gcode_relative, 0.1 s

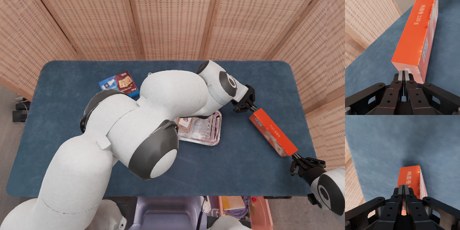R 324 -500 88, 67 2 -74, -35 89 -29, 1. L 528 -329 83, -16 -80 -57, -77 47 -44, 1. Camera 161 2 839, 35 3 -93, 12 -99 1

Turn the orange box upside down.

T1 G91 G1 X1.0 Y-1.0 Z-1.8 A-3.4 B-1.5 C1.5 S0.4
T2 G91 G1 X1.6 Y-1.8 Z-1.1 A-1.9 B-3.3 C-1.0 S0.0
